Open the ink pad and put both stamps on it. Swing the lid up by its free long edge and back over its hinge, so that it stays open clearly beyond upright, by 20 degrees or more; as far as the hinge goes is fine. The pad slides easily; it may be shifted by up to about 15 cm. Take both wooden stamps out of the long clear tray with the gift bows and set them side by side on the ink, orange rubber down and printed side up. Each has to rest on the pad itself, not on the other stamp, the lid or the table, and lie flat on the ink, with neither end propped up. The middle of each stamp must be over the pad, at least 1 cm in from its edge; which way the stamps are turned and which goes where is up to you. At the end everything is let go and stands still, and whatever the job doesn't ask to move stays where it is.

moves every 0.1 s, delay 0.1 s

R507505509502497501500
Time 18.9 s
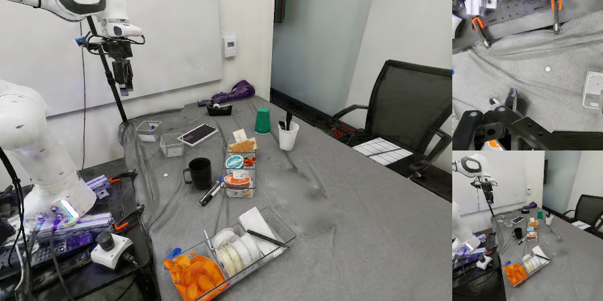C535 R413572436497598481480518596084e328488368

R513510518503495501500
R524519533506491503494
R532525545508488504494
R539531558510484506491
R545535567512482508500
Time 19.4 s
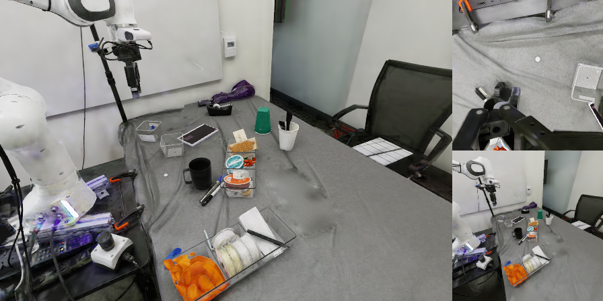C535 R420577443499599486472513595078e335485372

R549537572513481509492
R551539575513481509495
R552540576513481509492
R552540577513481509495
R552539578513480509492
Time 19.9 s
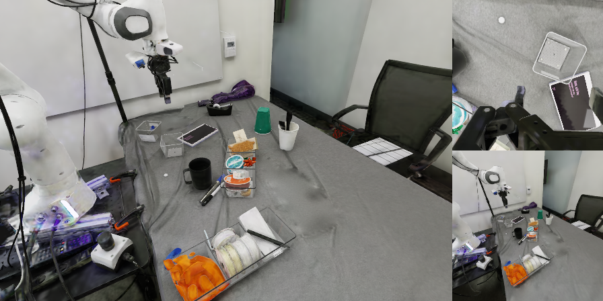C535 R439592469493600502448495585065e365480389

R553539578514480508495
R550536574513482507493
R547534569512483507500
R540527558511486505500
R535521549509488504500
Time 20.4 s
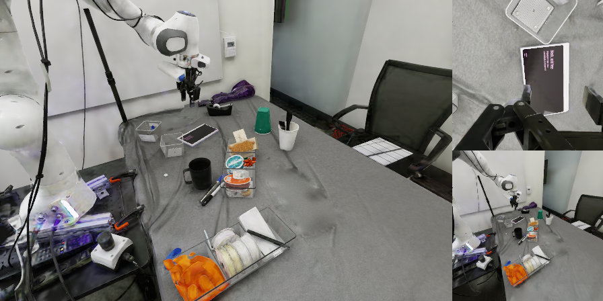C535 R453604490484598512432480571057e390486403

R526513536507492503500
R519507527506494502500
R511501518504496502500
R506497511503498501500
R502495507
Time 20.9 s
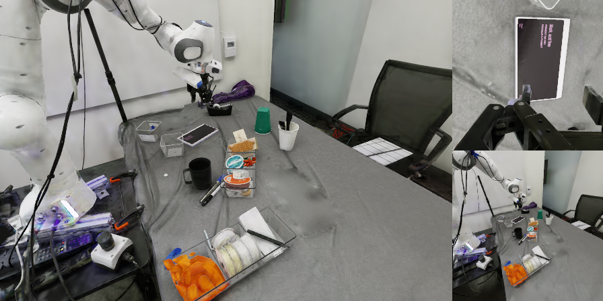C535 R461611501480597516427474563057e402493410

R500494505
R500495504
R499495504
R499496503
R498498502
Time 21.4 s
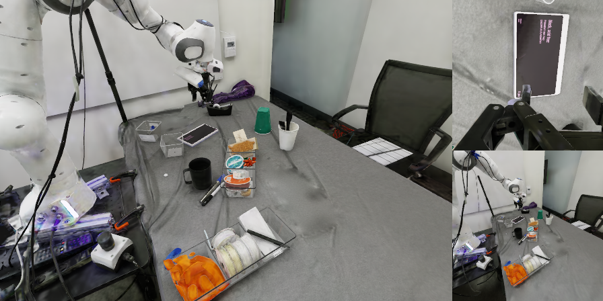C535 R462610502480596518427473563057e402494411

R498499500
hold
hold
hold
hold
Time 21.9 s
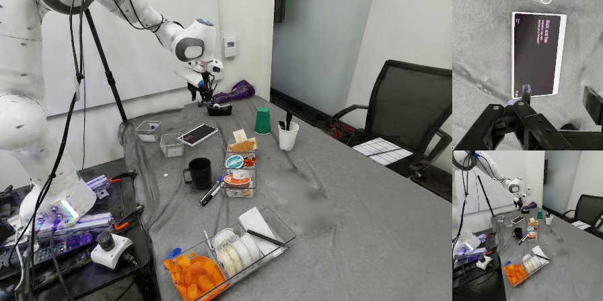C535 R461609502479596518427472562057e403494411

hold
R502511500504500504494
R503523500507500508494
R505537499511500513491
R508548498513500515500
R509540500510501512500
R509541503511501512495
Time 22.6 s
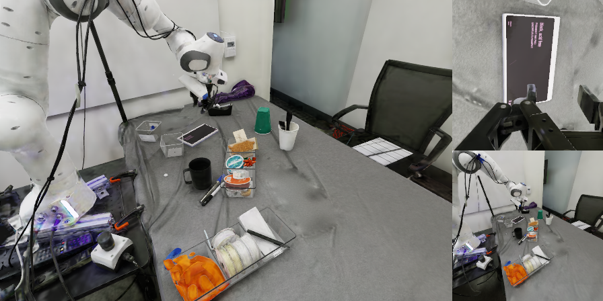C535 R461618501467590527431457559047e409498410

R508540506512501513495
R505531507510500510500
R506535505511500511500
R506537504511500512500
R506533504510501511500
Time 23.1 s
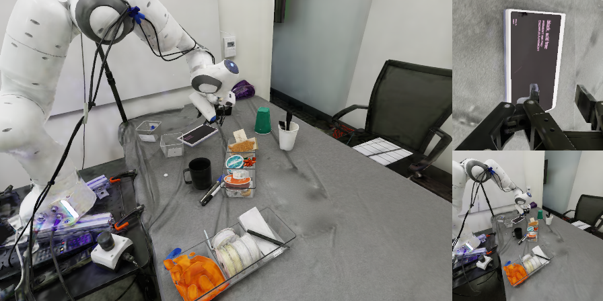C535 R463632501454580539439440552042e422509410

R506534503508501509494
R506531504506501507494
R504527505505500505495
R503522505504500504500
R502518504502500502500
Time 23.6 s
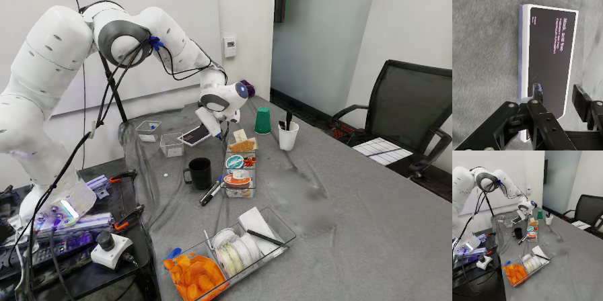C535 R464645501446571546446429546036e431521409

R502515502
R501513501
R501512501
R501513500500501500500
R501513500
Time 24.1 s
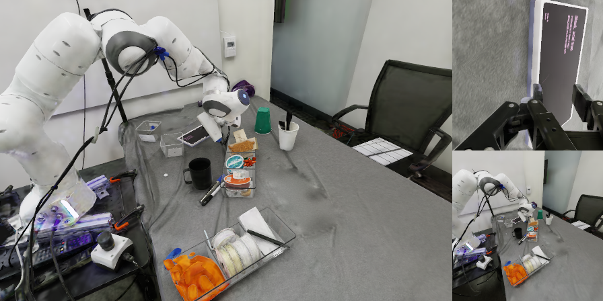C535 R464649502445569547447428545036e433525409

R501513500
R502511500
R502508500
R503507500
R502505499
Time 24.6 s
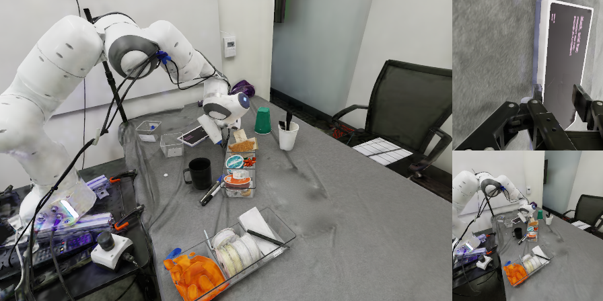C535 R464651502444569547448427545036e434527409

R502505499
R502505499
R502505499
R502505499
R501504499
R500502499
hold
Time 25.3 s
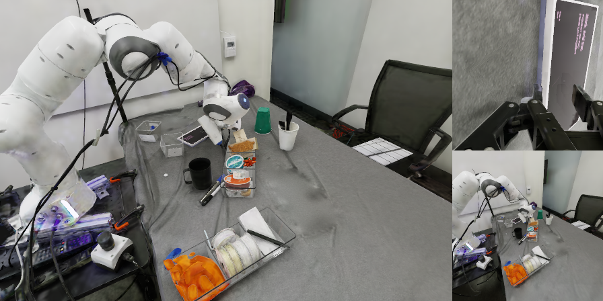C535 R465652502446569547448428546036e434528409

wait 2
R499501500
R500502501
R500504500
R500506500
R500508500
R500509500
R501509501
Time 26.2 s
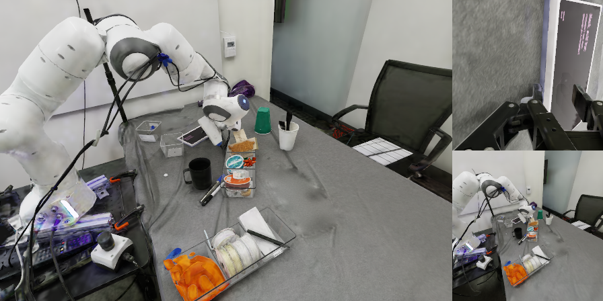C535 R465653502446569547448428546036e435528409

R500511501
R500512501
R500500500
R500500500500500500500
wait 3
R500501500
R500503500
R500504500
R500505500
R500507500
R500508500
R499510500
R499511500
R499512500
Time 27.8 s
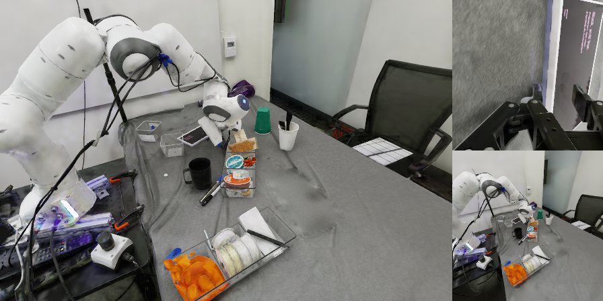C535 R465653502447570548448429546036e435528409

R500500500
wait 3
R498500502
R495500504
R493501506
R491501508
R489501509
R488502510
R487502510
R486501509
R485501509
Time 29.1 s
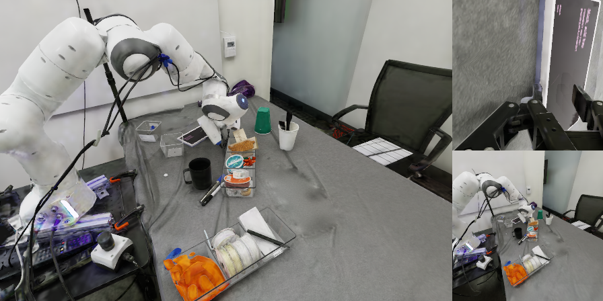C535 R464653505446569548447428545036e434528410

R486501509
R488500508
R489498507
R491498505498503500500
R491498505498503500500
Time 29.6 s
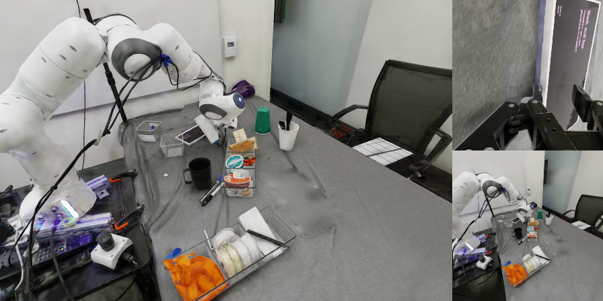C535 R460653507446569548447428544036e434528411

R490497505498503500500
R491496504498502500500
R493496502497502500500
R495496500497502500500
R496496499497502500500
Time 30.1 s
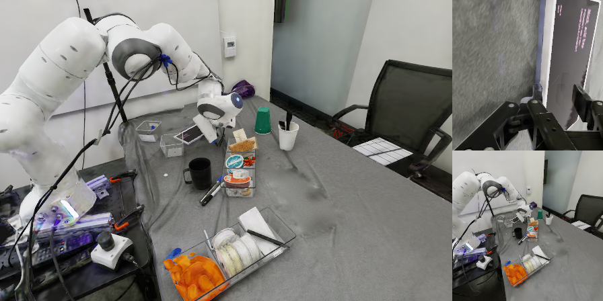C535 R458653509446569548447427544036e434528411

R496496499497502500500
R496496499497502500500
R496496499
R497497498
R499498497
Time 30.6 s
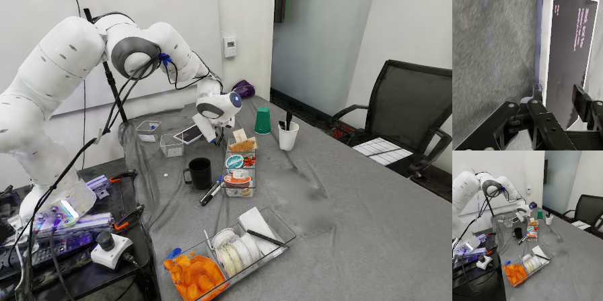C535 R457652510446569548448428546036e433527412

R500499496
R501500497
R501501498
R501502499
R501502501
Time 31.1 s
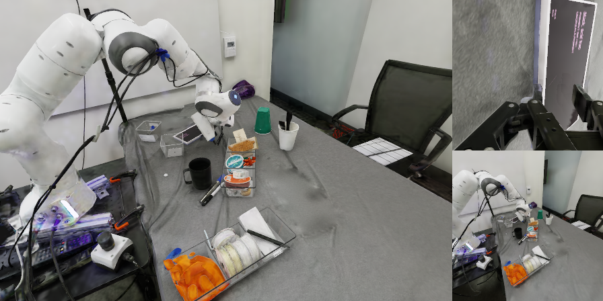C535 R457651509447570547448429547036e432525412

hold
R500501502
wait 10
R503502501499499498500
R506503500497498495500
R506504500497498495500
R505505499497498496500
R504506497497498497500
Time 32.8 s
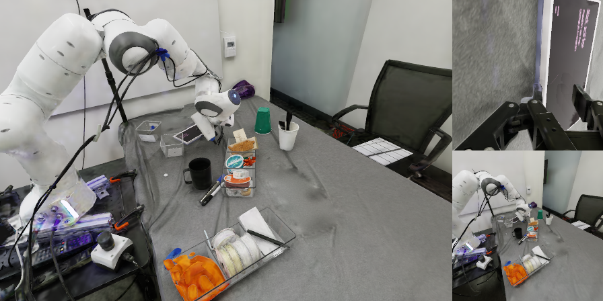C535 R458652510448572547446430547036e432526413

R504507496497498498500
R504507496498499498500
R504508497
R503509497
R503509497
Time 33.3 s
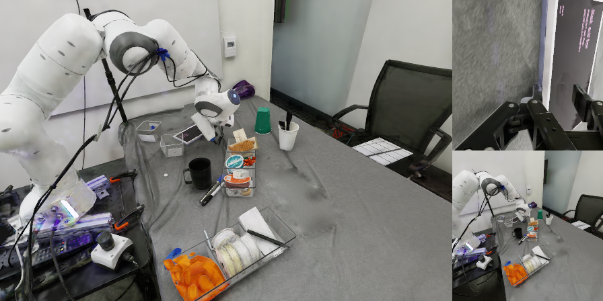C535 R458653509449572546445431548036e432526414

R503509497
R504509498
R504508498
R504510498
R504510498498498498500
R504510498498498498500
R500500500500500500500
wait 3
R498500502
R495500504
R493499505
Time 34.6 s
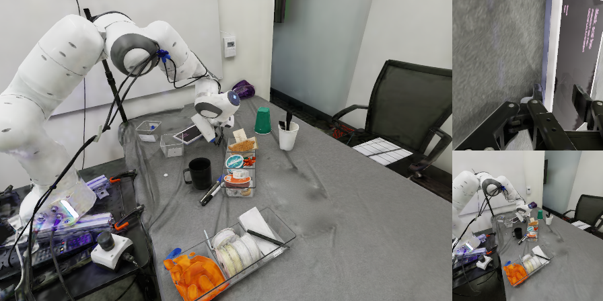C535 R458654510449572546446431548036e432527414

R492497507
R492497507
R491497507
R490497507
R489496506
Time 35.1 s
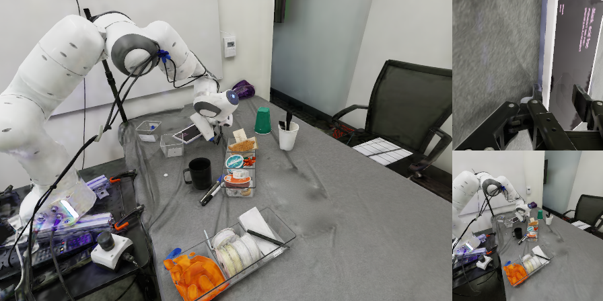C535 R456654512448572546445431547036e432527415

R491497504
R490497504
R490496504
R491496503
R493496501
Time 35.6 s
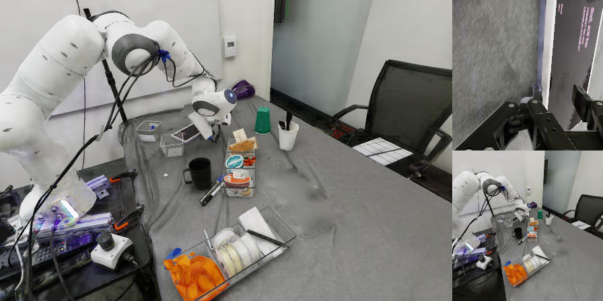C535 R454653514448572546445431546036e431527415

R494496500
R495496499
R496496498
R496496497
R498496497
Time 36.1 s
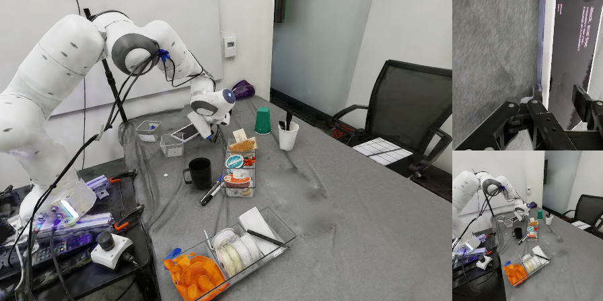C535 R453653515448572546446431547036e431526416

R499497498
R500497499
hold
hold
hold
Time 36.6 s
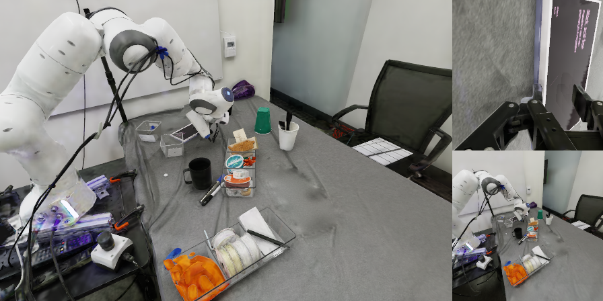C535 R452652514449572546446431548036e430525415

R501502500
R501502500
R501502500
R501502500
R501502500
R501502500
R501502500
R501502500
R501502500
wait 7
R502499501
R503501500
R504503499
R504505499
R504507499
R503506500
R503505501
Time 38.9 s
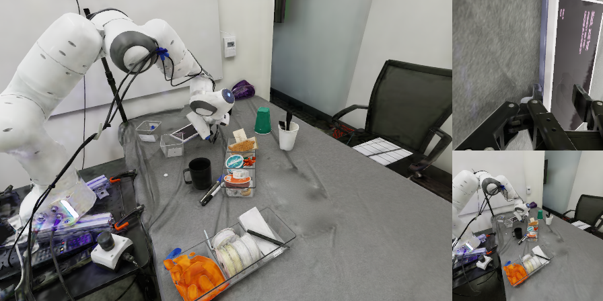C535 R452654513449573546446431549036e430525415

R503503501
R503501501
R500500503
R498500504
R496500506
R493500508
R491499510
R490499511
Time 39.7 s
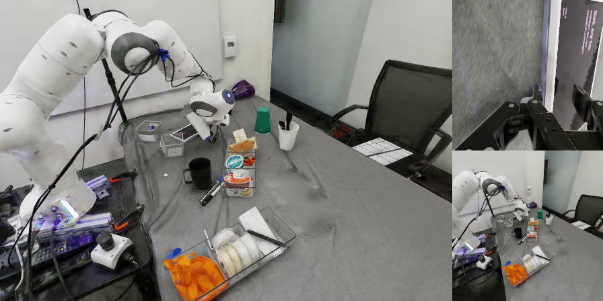C535 R452654514449572546446431548036e431526416

R490497510
R489496510
R489494510
R488493510
R487492509
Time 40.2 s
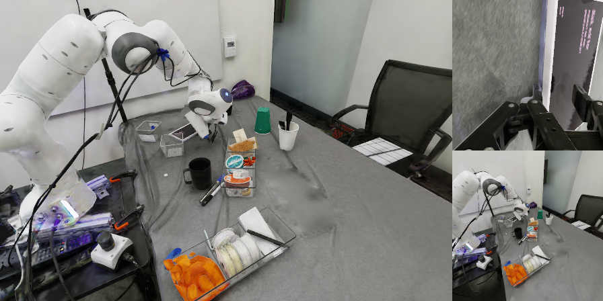C535 R450653517449572546445431547036e430526417

R487490509
R487489508
R486488507
R488489505
R490490502
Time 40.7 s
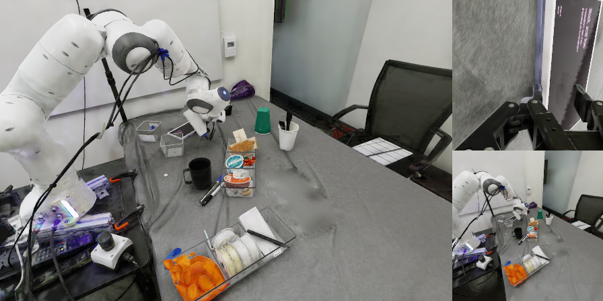C535 R447652520448572547445430546036e429526418

R492491499
R493492498
R494492498
R494492498
R495494498
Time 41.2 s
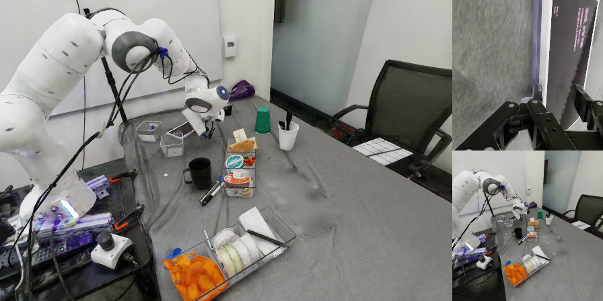C535 R446651521448572547446430547036e429525418

R496497498
R498499498
hold
R502502500
R502502500
